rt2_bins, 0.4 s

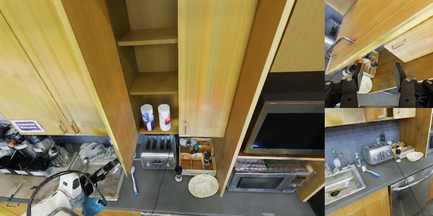R 367 317 691, 85 -39 -35, -1 -68 74, 49. Camera -2 37 1286, 79 9 -61, 6 -100 -7

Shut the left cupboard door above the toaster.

0 138 163 123 95 121 126 109
